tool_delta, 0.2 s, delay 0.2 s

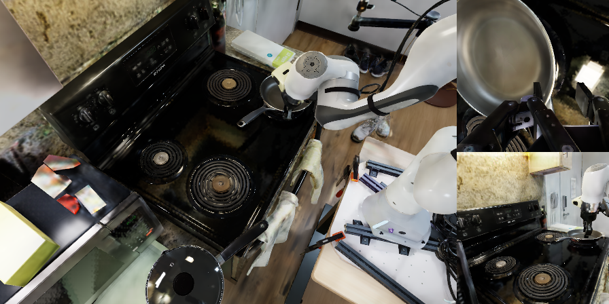R 211 730 647, 5 91 42, -13 42 -90, 42. Camera 882, 0 85 53, 100 0 0

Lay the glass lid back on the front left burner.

R503502423500501500520
